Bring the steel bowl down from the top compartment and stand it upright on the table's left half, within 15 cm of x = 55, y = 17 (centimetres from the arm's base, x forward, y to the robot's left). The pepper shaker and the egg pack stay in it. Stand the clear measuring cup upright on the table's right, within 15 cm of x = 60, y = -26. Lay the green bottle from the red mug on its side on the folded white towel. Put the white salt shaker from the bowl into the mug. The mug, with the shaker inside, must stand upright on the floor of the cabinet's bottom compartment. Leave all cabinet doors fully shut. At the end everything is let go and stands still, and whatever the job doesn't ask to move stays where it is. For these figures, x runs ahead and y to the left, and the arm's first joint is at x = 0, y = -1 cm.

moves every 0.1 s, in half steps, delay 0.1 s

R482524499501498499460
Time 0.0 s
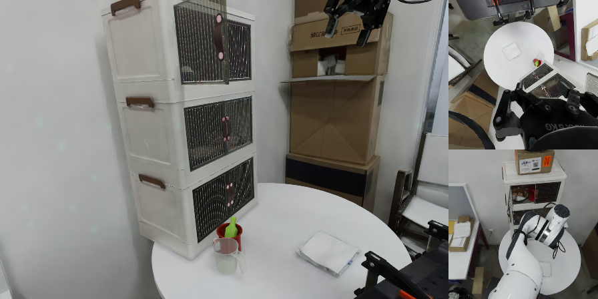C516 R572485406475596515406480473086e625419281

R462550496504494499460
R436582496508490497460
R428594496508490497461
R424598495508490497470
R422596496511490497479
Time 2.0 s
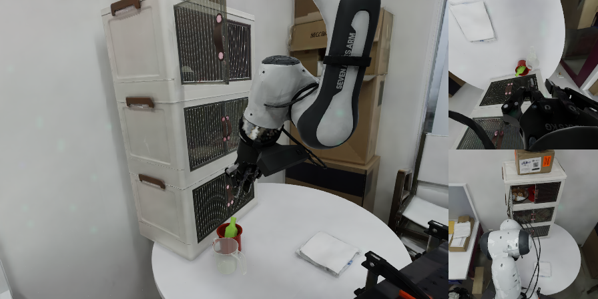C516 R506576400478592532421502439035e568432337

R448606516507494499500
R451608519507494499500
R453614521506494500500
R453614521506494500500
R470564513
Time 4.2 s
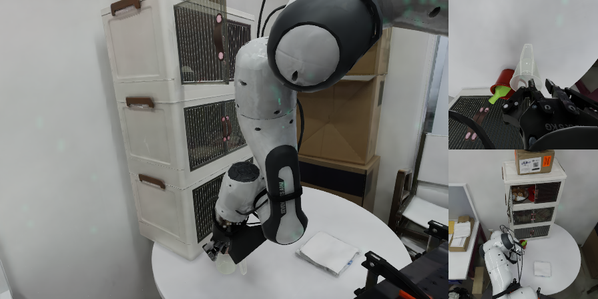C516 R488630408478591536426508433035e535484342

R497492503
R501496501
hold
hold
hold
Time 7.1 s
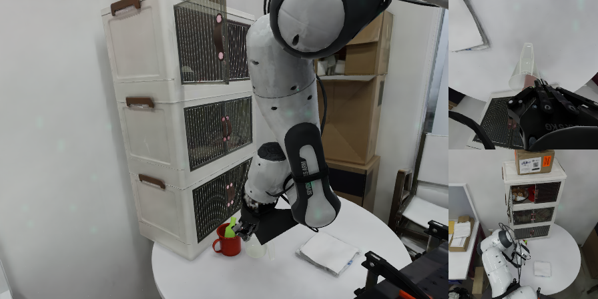C516 R514618413485591540414508449006e538473341

R605494562500526503494e538486564
R605498568500526503494e548488573
R602498570499524501494
R599500570497524500494
R596502570499526501494
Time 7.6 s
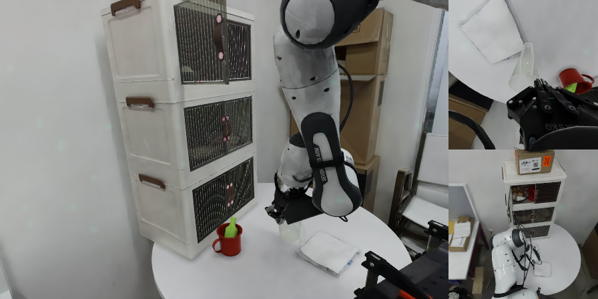C516 R543616431496590542404508472006e548470356

R596502570500526500494
R598504569500524500494
R596504570499524501494
R599506573499524501494
R601504575499526501494
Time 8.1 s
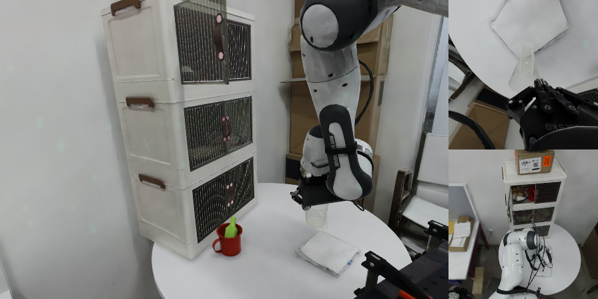C516 R571616450507590542400509497006e563470370

R596502573499526501494
R595504572499524501494
R599504573501524501494
R599504573501526501494
R574544559500520500494
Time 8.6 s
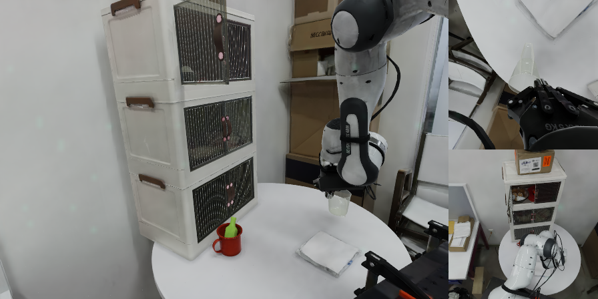C516 R600615469517590540403508522006e583472382

R554582548499514501494
R523578525500506503494
R504542513e501544507
R494504506e487508499
R493506499
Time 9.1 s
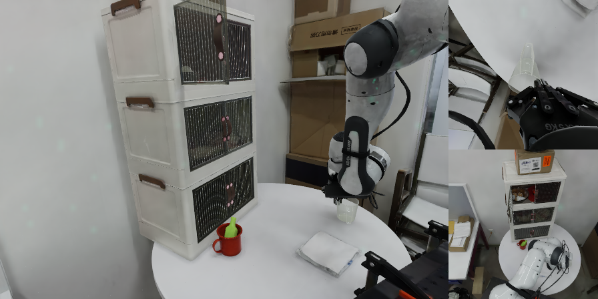C516 R610628476519591538405507530006e593485387

R499508499
R510502504
R503502506
R497502503
hold
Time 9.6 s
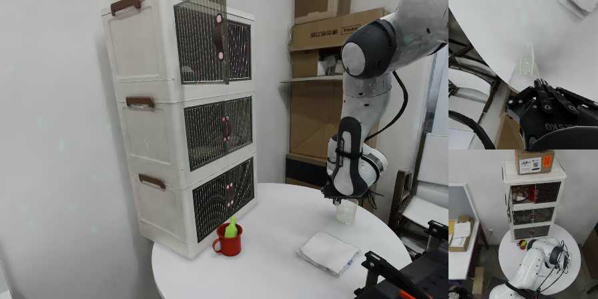C516 R609629476519591537405508530006e591485387

hold
hold
hold
hold
hold
R499500499500500500536
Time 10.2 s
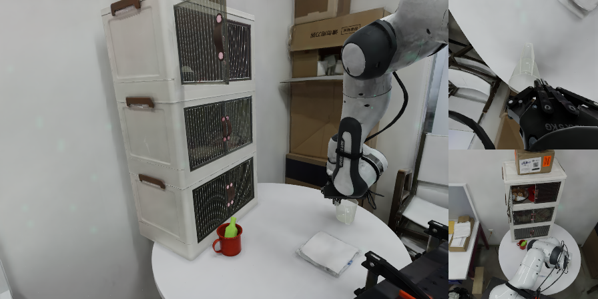C516 R609629476519591538405508530006e591485387

R500498497500500500536
R497460497500500500534
R496422496500500500526
R459414476500500500517
R425436456499498501509
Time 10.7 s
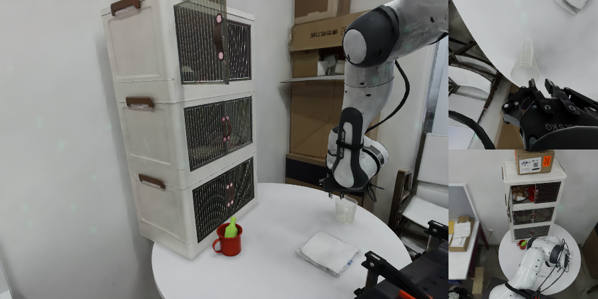C516 R608619477519590539405507530037e590478385

R394470445501498504500
R395474449504498504500
R399474451503498503500
R397474451503498503500
R394476454503498503500
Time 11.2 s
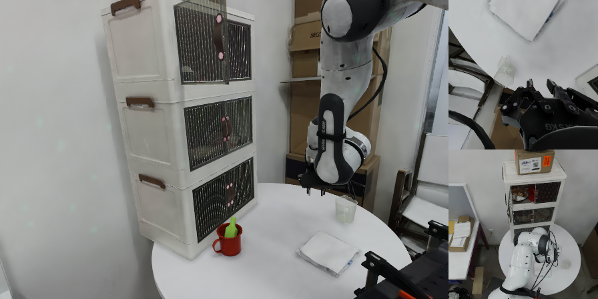C516 R580611465514590541404502527042e573467375

R395480455504498504500
R394488456503498506500
R392490458501498504500
R392492461503498503500
R391494465503498503500
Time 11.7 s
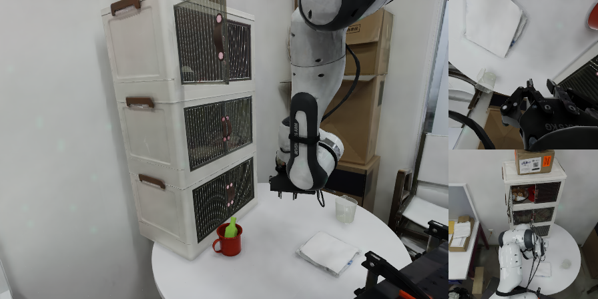C516 R550607453508590544403497524042e557465363

R390502466503498503500
R391508471503498503500
R391508473504498504500
R388508471504498504500
R390506472503498503500
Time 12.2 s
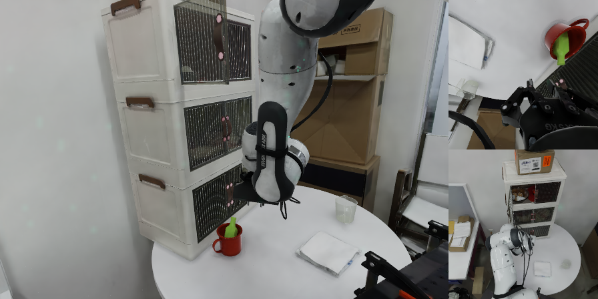C516 R519608444502588547403492521042e544468350

R388506473503498503500
R438504486
R490504499
R517500508
R504498504
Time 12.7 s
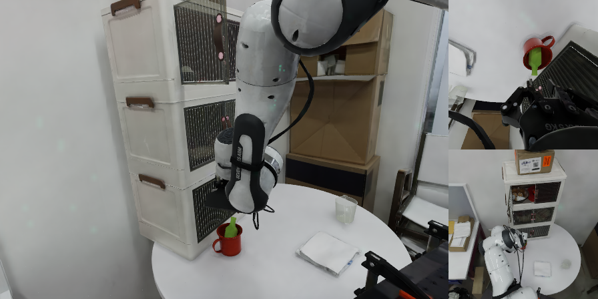C516 R502609441500587549402490520042e538473342

R496500493
R499500493
hold
hold
hold
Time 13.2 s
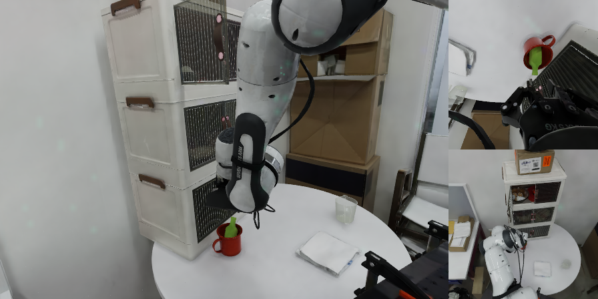C516 R502609440500588548402490520042e538474343

hold
R500514506
R501528510500502500500
R499548518500504500500
R497556523501506501500
R496558524501506501500
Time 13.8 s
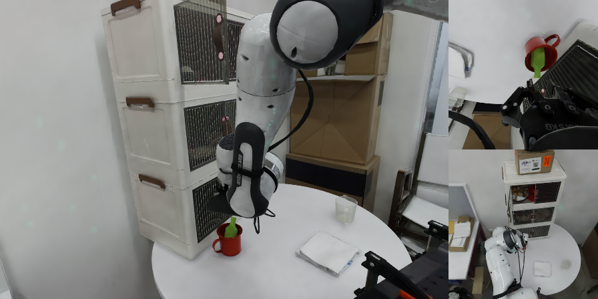C516 R503615442502588548403490522042e538478345

R497556523500506500500
R494532514
R494510506
R497496500
hold
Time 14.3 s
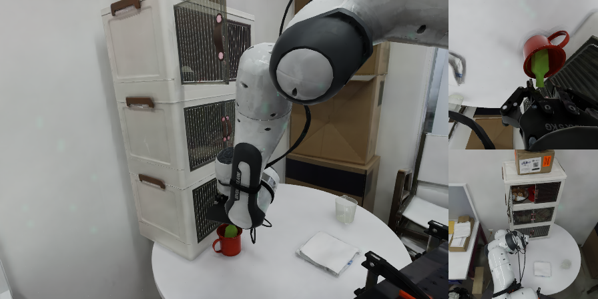C516 R503623446503588548404490525042e538488347

hold
hold
R501502499500498500460
R500502500500500500460
R500500500501500501461
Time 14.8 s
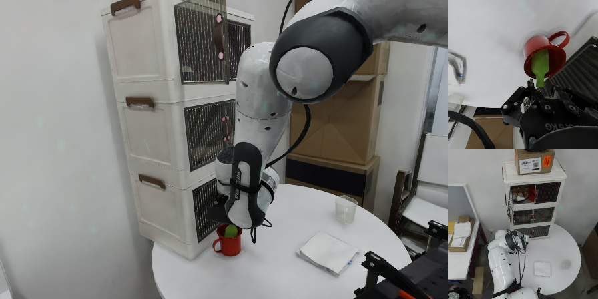C516 R503623446503588548404490524034e538488347

R499500501500500500470
R500500500500500500479
R500500500500500500480
R500500500500500500480
R500500500500500500480
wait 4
R500478500
R500454500
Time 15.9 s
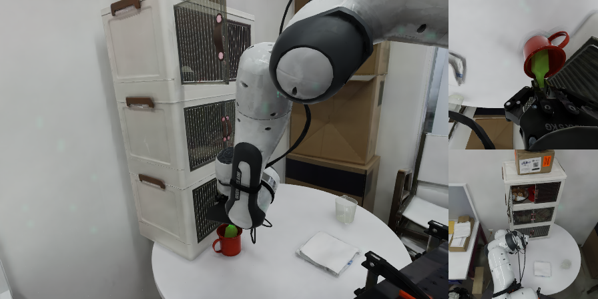C516 R502623446503588548404490525020e538486347

R503418497
R506402492
R528400486496498501490
R549408481492498503490
R592460484482500507490
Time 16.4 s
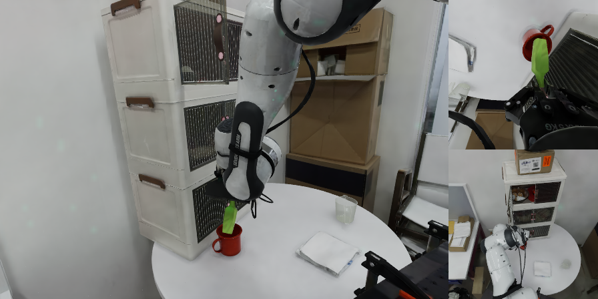C516 R505601445502588547404489524020e543469347

R612508484472500511490
R623538490469498514490
R616532494473496516490
R607528486472498514490
R605532480472498514490
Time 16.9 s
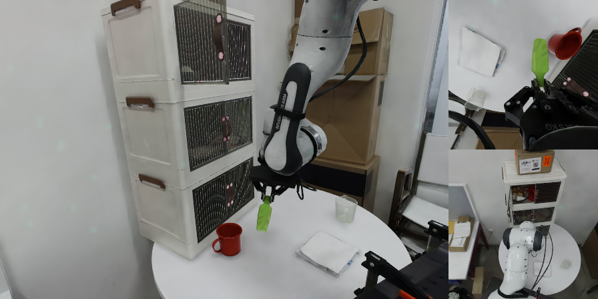C516 R536604442494597525405487528020e572455367

R609536487472498514490
R609540487472498514490
R599550486470498513490e629538538
R595556490470498513490e612550527
R590562491472500514490
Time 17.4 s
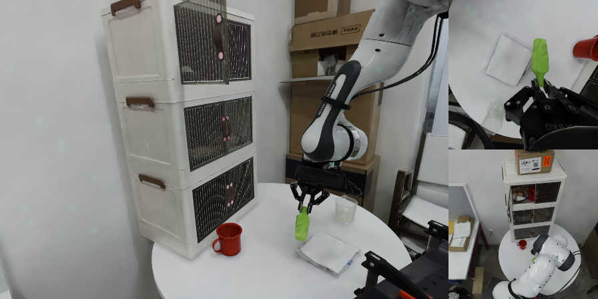C516 R566615437483599499406484532020e609460381

R590566491472500514490
R569568493480500511490
R542566497486498509490
R507558499494498503490
R499552504
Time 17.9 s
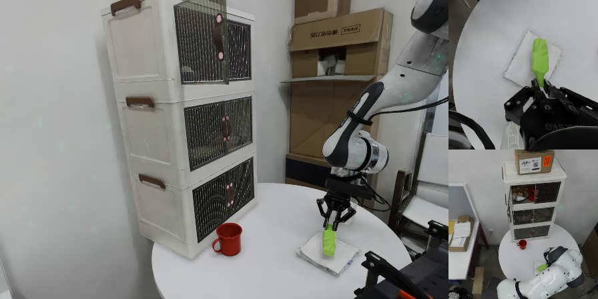C516 R585632435474595480408482535020e628475385

R497528503
R497510500
hold
hold
hold
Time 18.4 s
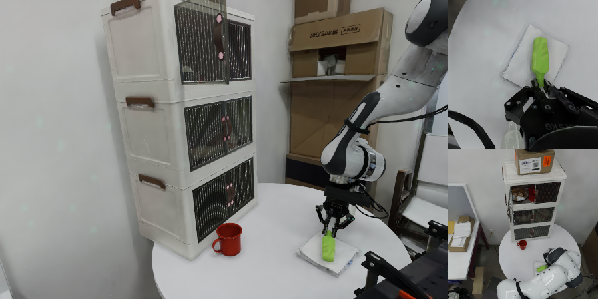C516 R585638435475595480408483535020e627481386

R500496500499500501515
R500494500499500501515
R494442500506496500515
R489392500511494500508
R455376492517490497500
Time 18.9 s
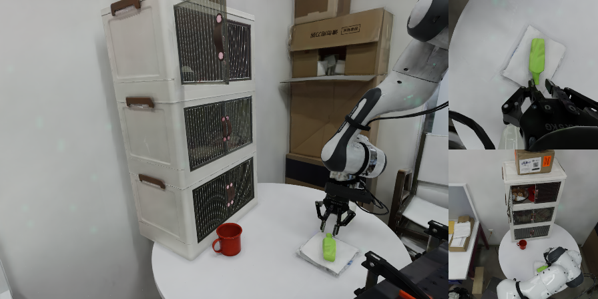C516 R584631436475595482407482532034e626477385

R425402487520488497500
R387462489521488499500
R376492492520490497500
R378504497521490496500
R378506497521490496500
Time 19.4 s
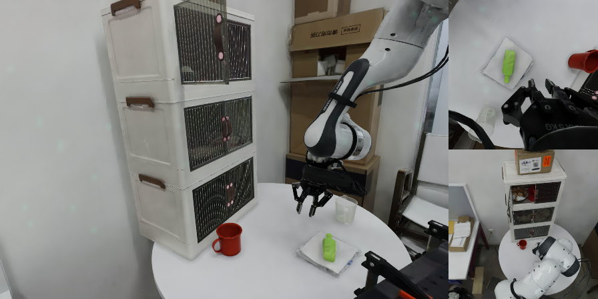C516 R559613434478597497404479518034e612459381

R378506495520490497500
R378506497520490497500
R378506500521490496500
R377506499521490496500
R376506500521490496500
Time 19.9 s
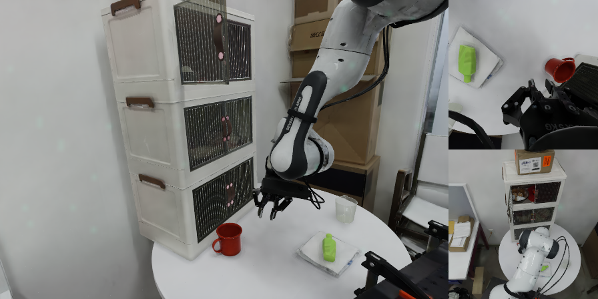C516 R526614432479597513402479503034e583462377

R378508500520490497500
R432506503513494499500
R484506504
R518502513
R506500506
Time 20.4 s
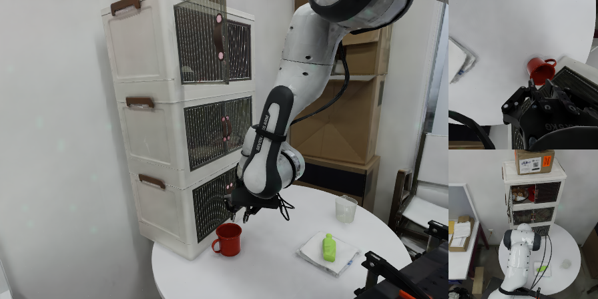C516 R507615432480595523402481495034e563466369

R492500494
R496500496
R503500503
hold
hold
